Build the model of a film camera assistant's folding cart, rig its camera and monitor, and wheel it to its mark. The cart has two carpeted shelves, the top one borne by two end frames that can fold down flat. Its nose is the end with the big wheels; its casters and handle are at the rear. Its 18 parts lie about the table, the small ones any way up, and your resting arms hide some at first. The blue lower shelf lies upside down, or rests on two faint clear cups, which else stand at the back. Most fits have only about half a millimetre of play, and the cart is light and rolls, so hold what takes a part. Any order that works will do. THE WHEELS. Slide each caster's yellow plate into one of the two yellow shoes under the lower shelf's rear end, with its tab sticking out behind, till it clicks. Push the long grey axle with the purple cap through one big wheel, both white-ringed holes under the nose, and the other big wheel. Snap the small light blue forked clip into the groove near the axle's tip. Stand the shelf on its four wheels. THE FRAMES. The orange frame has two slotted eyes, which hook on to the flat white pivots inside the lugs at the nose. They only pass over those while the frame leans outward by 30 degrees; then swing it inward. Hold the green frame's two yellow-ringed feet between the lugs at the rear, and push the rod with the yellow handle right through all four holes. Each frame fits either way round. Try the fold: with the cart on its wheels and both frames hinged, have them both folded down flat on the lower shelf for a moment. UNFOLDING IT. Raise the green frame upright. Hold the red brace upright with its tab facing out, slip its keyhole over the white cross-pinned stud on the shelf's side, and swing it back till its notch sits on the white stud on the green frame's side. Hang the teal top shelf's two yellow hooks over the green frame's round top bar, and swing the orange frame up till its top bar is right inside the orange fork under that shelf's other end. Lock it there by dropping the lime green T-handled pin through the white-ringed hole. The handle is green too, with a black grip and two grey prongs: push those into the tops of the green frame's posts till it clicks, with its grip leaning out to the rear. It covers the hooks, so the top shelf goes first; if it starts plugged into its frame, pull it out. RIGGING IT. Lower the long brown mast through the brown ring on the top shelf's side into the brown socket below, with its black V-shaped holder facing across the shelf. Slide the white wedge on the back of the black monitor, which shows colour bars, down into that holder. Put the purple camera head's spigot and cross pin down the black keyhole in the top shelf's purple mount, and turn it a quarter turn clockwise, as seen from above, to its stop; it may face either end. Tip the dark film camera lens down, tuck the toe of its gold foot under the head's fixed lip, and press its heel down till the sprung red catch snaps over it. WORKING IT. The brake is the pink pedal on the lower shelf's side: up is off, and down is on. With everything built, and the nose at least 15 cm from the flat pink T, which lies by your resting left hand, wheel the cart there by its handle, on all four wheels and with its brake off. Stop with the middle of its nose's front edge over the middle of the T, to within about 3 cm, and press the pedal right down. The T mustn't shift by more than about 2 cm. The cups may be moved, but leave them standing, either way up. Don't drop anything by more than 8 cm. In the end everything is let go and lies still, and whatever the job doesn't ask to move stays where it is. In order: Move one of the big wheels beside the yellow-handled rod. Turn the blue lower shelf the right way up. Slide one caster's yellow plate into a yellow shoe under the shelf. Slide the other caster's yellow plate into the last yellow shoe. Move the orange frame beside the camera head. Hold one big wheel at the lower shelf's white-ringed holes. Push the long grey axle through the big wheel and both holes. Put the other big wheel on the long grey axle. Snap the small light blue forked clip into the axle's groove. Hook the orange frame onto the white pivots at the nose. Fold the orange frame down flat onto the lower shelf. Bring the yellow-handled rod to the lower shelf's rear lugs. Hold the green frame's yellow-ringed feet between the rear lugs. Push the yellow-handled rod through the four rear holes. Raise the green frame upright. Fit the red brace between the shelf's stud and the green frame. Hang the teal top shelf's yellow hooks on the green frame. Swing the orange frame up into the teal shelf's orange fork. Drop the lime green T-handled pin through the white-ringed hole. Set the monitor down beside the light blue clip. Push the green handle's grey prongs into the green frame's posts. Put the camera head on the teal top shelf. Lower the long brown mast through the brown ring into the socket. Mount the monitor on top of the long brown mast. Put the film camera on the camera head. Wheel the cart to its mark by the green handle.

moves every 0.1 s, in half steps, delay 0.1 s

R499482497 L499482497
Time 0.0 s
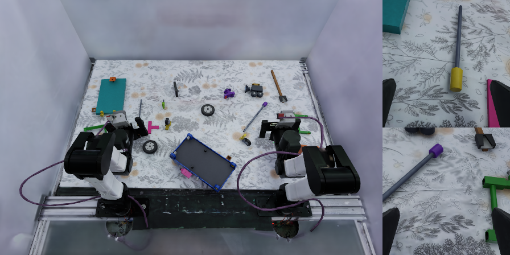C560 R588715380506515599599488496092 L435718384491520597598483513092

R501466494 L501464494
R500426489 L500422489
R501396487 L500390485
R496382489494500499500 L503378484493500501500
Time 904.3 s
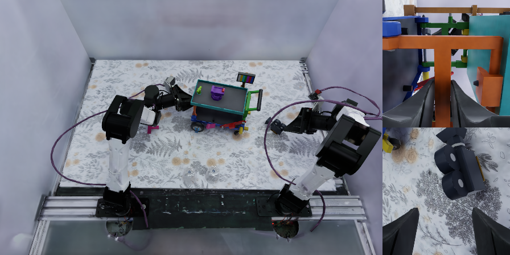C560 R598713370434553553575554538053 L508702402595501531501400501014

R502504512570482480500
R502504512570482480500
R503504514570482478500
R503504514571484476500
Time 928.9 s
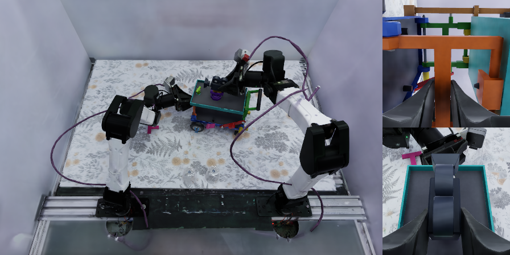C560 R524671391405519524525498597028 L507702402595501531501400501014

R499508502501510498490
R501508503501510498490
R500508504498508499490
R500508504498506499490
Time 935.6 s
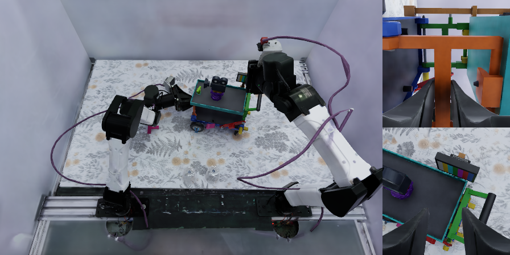C560 R551653383492545589600503507032 L507702402595501531501400501014

R566552487489570495500
R557564490493556497500
R547568492497540497500
R535574495499526497500
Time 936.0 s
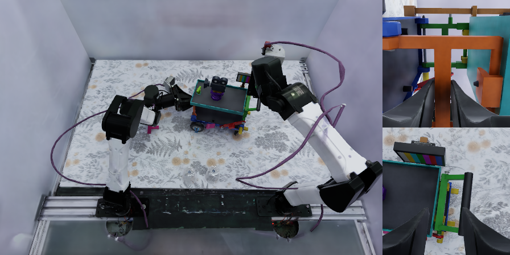C560 R558661381514551585599500483032 L507702402595501531501400501014

R525562498503518499500
R518534503510516502500
R514512508514514504500
R513510510512512503500
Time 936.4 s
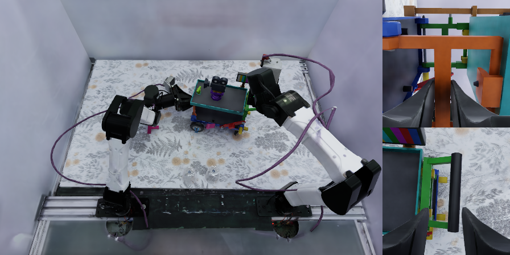C560 R560670380519554582598497479032 L507702402595501531501400501014

R512512507512510503500
R513516506510510502500
R513516506508510501500
R512514507508510501500
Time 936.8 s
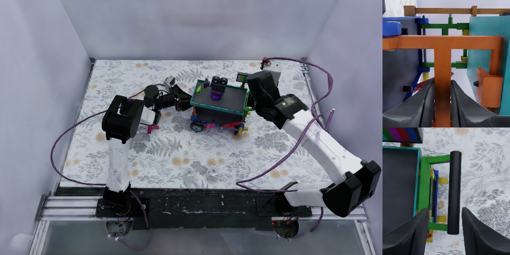C560 R561673380519553583598498479032 L507702402595501531501400501014

R512516507508510501500
R513514506508510501500
R515508506508510501500
R513500506510510502500
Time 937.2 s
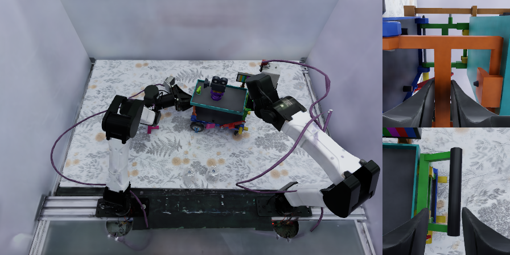C560 R560675380519553582598498479032 L507702402595501531501400501014

R513498506510510502500
R514500504508510501500
R514500504508510501500
R513500506506508501500
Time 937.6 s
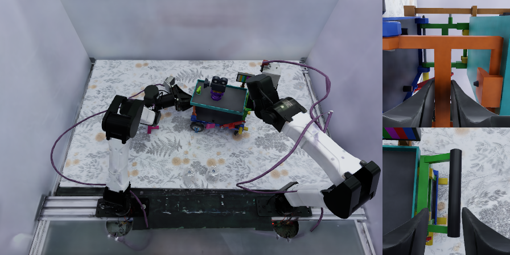C560 R561675380520552583597499478032 L507702402595501531501400501014

R509500504504506502500
R505498504
hold
hold
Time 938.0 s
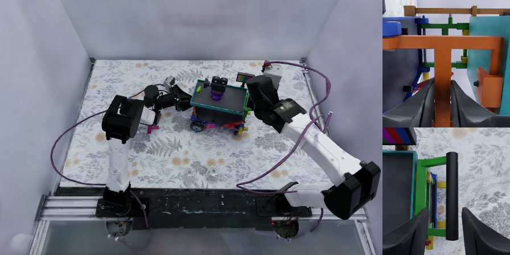C560 R562674380521550584597500475032 L507702402595501531501400501014

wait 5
R506510507
R512518514
R510518513
R503522514
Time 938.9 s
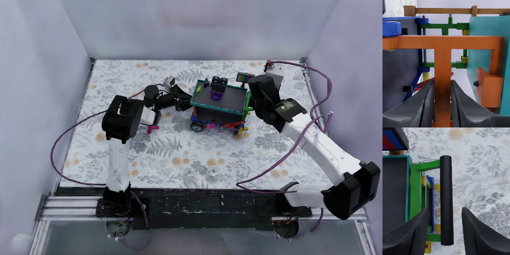C560 R565676382524550583596500472032 L507702402595501531501400501014

R495518515498492499500
R495520517499492497500
R495520515499492497500
R491522516499492497500
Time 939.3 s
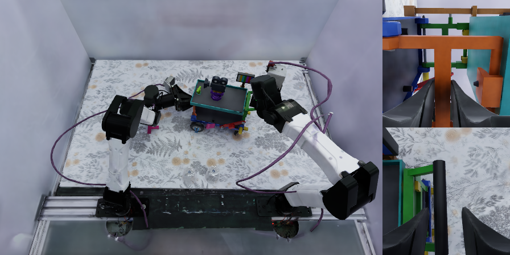C560 R566677383524549584596501472032 L507702402595501531501400501014

R491522516496492498500
R492522518496492498500
R493520517496492498500
R491518511497492497500
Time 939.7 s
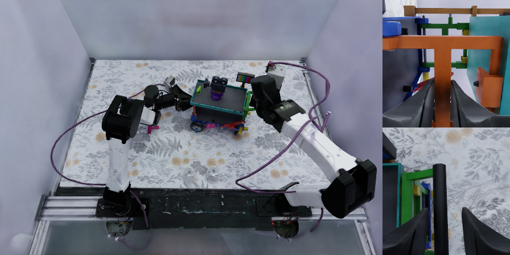C560 R566679385524549584596501472032 L507702402595501531501400501014

R491514507497492497500
R489512506497492497500
R489510504497492497500
R489512504496492498500
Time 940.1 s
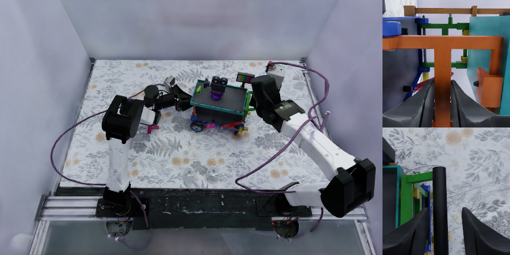C560 R566680386524549584596501472032 L507702402595501531501400501014

R490512502496494498500
R493508501496494498500
R496502500
hold
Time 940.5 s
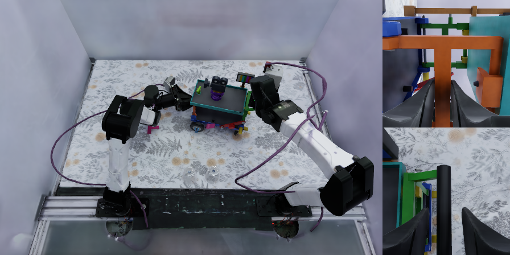C560 R565681386522550584597500475032 L507702402595501531501400501014

hold
hold
hold
R500498500502502501468
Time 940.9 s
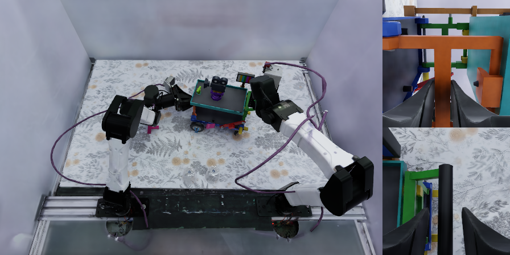C560 R565681386521550584597500476032 L507702402595501531501400501014

R500498500502502501468
R502498501502502501480
R504498502502502501487
R504498502502502501487
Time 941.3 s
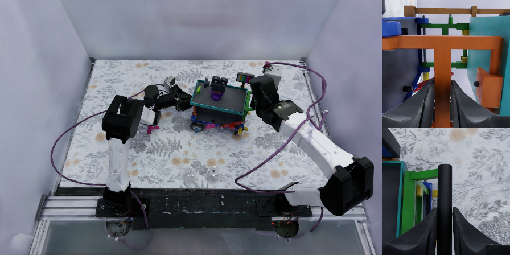C560 R565681386521550584597500476014 L507702402595501531501400501014

R500498500502502501487
hold
hold
R504498500
R504498500
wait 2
L500500500500500500514
L500500500500500500514
L500500500500500500513
L500490500
L500488500
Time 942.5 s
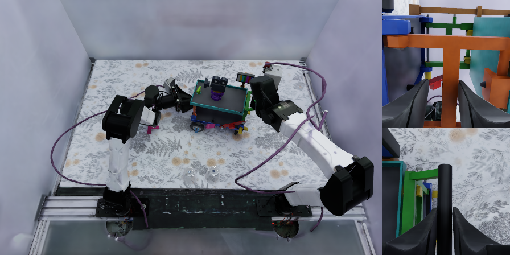C560 R565681386521550584597500476014 L507704402595503531502400503027

L500488500
L500488500
L488488497
L477488492
L461488485
L445490481
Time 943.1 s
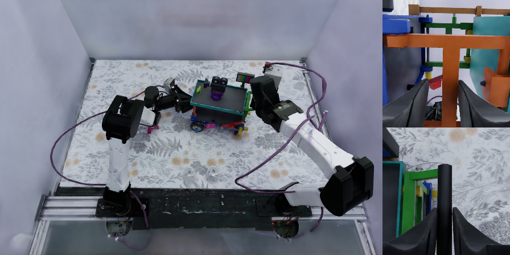C560 R565681386521550584597500475014 L507704401595502532501400502027

L424486469499496502500
L410482461498492504500
L427482466498492504500
L442462462503480503500
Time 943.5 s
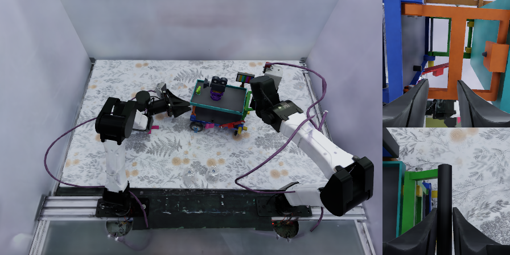C560 R565681386521550584597501475014 L494707396593506537503400509027

L459444454507472505500
L457438442503460508500
L458430451504452511500
L462434462504446511472
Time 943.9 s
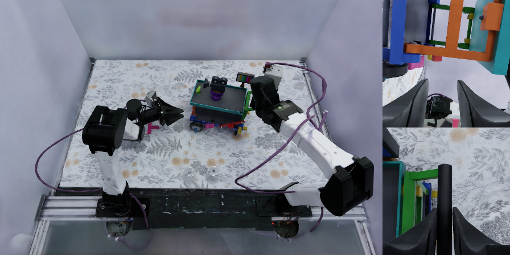C560 R565681386521550584597501475014 L489701385587510548505401511027

L467446460499442513472
L478452456493440512482
L487454449491442511500
L493454447489440510500
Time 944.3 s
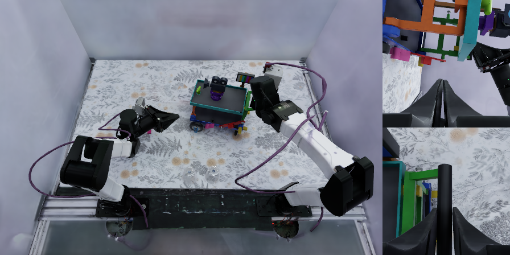C560 R565681386521550584597501475014 L486691374572514568508401511000

L493462447483436510500
L492476448476434509500
L486486452472432510500
L475500478474438510500
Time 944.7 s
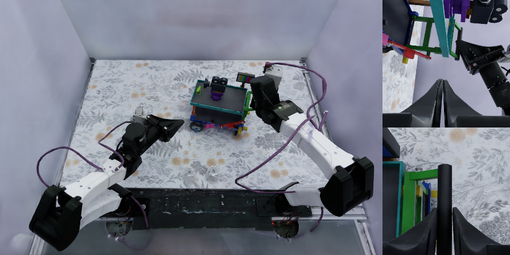C560 R565681386521550584597500475014 L491683360557518580510402516000

L467494501482446507500
L463486515489456504500
L468480512496464500500
L482466505500476496500
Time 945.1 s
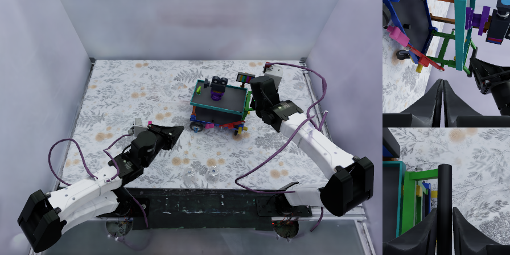C560 R565681386521550584597500475014 L488687358540530587514405527000

L489458504504484491500
L490456509505486489500
L492458508505490489500
L497458507505492489500
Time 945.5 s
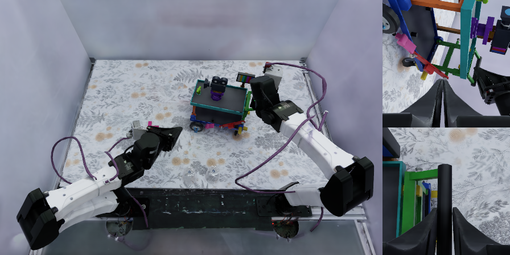C560 R565681386521550584597500475014 L486687358535532588515405528000

L499456506507494488500
L500458504507496488500
L499474502504498491500
L501486503
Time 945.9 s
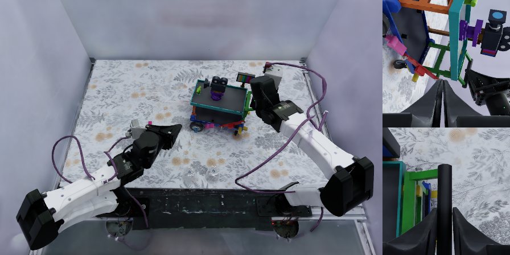C560 R565681386522550584597500475014 L486683359534528590510404526000

L502494501
hold
hold
hold
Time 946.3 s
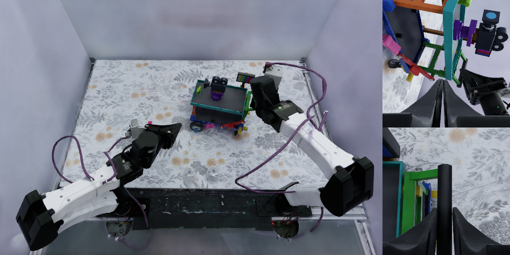C560 R565681386522550584597500475014 L486682359534528590508404526000

R501500513500494500490
R504502526500488500490
R503502543500478500490
R501504559499468502490
R493504571501462503490
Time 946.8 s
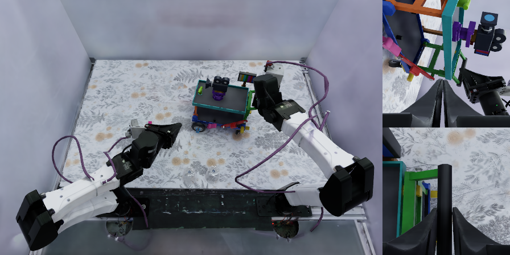C560 R567681389518550584598498480014 L486681359534527590508404526000

R486504577501460503490
R477504577501458503490
R468504578500456504490
R455504574502454505490
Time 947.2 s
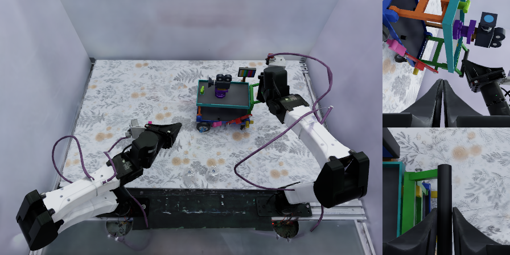C560 R569681398507550586600497494014 L486681359534527590508404526000

R446504570501454507490
R438506567501454507490
R433506565500454509490
R427506553500458509490
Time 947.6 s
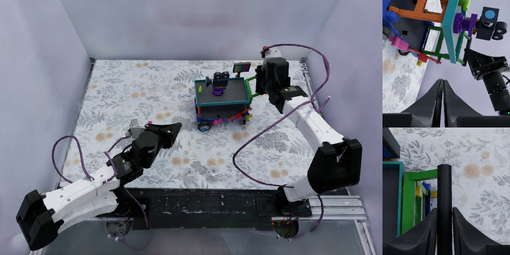C560 R565681407494550586599496510014 L486681359534527590508404526000

R421506542500462509490
R416506523499470508490
R413506510499478508490
R404508500498482510490
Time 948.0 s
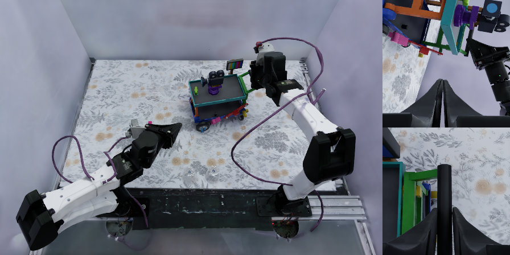C560 R559681411486550585598495519014 L486681359534527590508404526000

R403508493498486510490
R406508490497488512490
R411508490497490512490
R412508488497490512490
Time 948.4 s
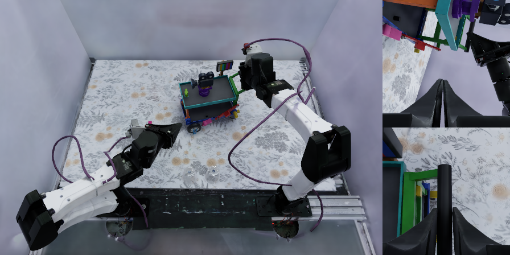C560 R548681409484549585597495522014 L486681359535527590508404526000

R412508488495492511490
R412508488495492511490
R412508488495492511490
R412508486495492511490
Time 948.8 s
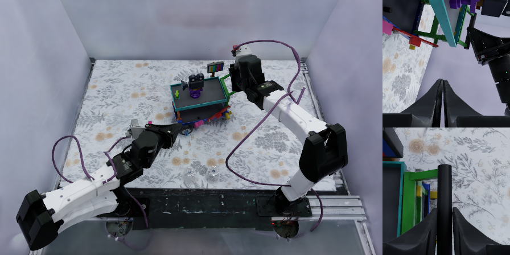C560 R539681407483549586597495523014 L486681359535527590508404526000

R415510485493494510490
R415510485493494510490
R416510483493494510490
R433510488493494510490
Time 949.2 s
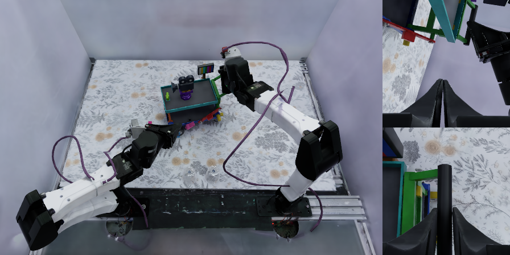C560 R530681405482549586597495523014 L486681359535527590508404526000

R439510489493494510490
R444510489493494510490
R444510489494494508490
R446510490494494508490
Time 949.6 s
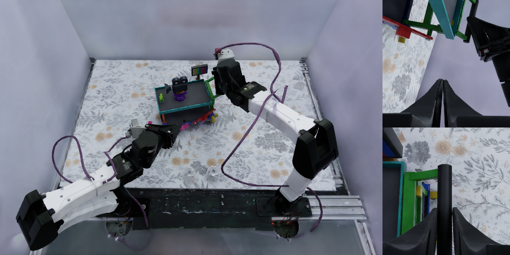C560 R525681404482549586597495523014 L486681359535527590508404526000

R448510490493494510490
R453510493493494510490
R453510493493494510490
R451510492494494508490
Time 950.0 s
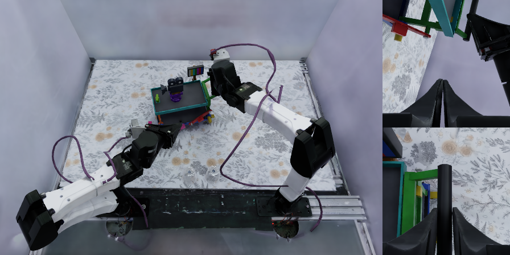C560 R522681403482549586597495523014 L486681359535527590508404526000

R451510492494492508490
R456510492494492508490
R463510495493494510490
R469510495493494510490
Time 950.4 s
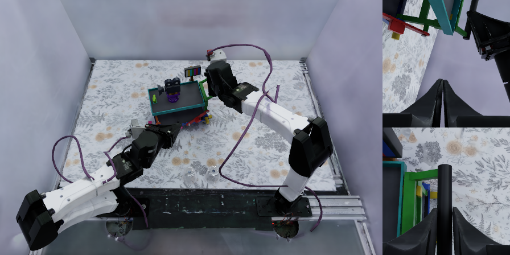C560 R519681403482549586597495523014 L486681359535527590508404526000

R469510495494494508490
R469510495494492508490
R469510495494492508490
R471510496494494508490
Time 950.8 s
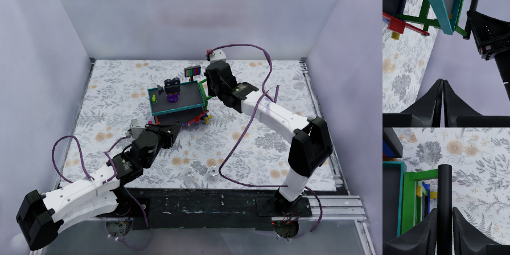C560 R518681403482549585597496523014 L486681359535527590508404526000

R476508496495494507490
R485508495496494505490
R493506497
R497506497
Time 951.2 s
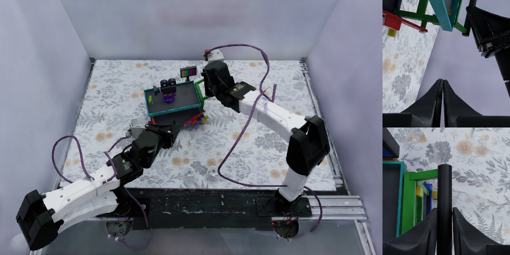C560 R515681402479549584597500524014 L486681359535527590508404526000

R501506498
R503504499
R503504499
R503504499
R503504499
R503504499
R503504499
R503504499
R503504499
R503504499 L499502502501500507500
R503504499 L498506504501500513500
R501504498 L497512507499500528500
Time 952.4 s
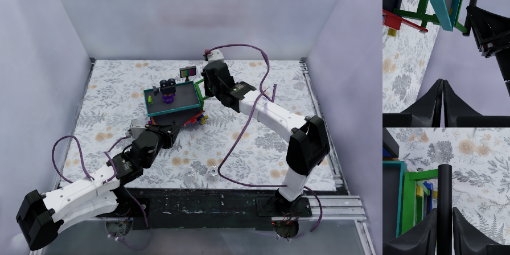C560 R515681402478550584597500525014 L486682359534527590509404526000

R501504498 L493516510500500539500
R501504498 L493514512500500550500
R503504499 L491510516503498554500
R503504499 L487510516503498558500
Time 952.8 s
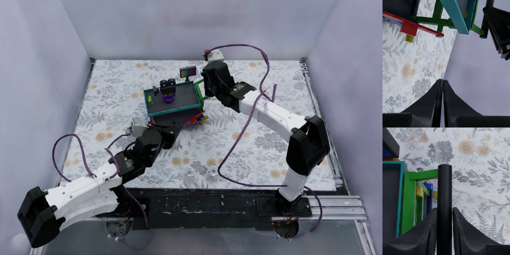C560 R515681402478549584597500525014 L487686360529536589527408528000

R501504498 L486512513502498560500
R501504498 L484508513504498561500
R503504499 L484508513504498561500
R504504500 L481512514503498563500
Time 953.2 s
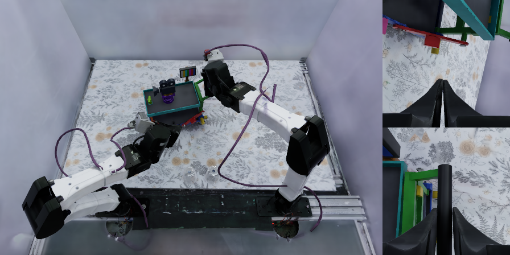C560 R515681402478549584597500525014 L487690362520543588551419528000

R504504500 L478512515503498563500
R503504499 L478510515503498563500
R503504499 L480508515504498561500
R503504499 L480506515504498561500
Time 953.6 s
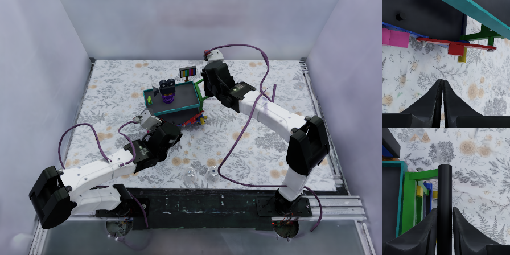C560 R515681402478549584597500526014 L486695363509548587572436528000

R504504500 L478506515503498563500
R503504499 L478504515503498563500
R503504499 L478502515505498563500
R503504499 L477502514506496561500
